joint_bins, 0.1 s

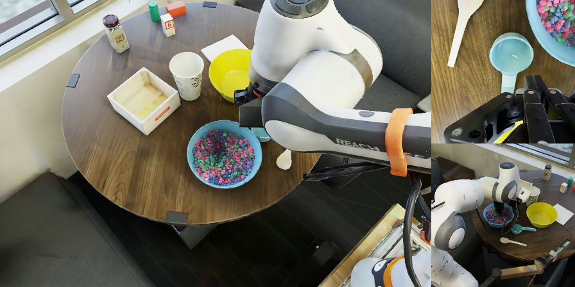R joints 0 -16 5 -138 -8 129 51, 482 15 107, 12 -11 -99, 67 74 0, 5. Camera 264 332 666, 35 -30 -89, -64 -77 0

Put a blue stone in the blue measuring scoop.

127 132 129 124 126 135 130 0
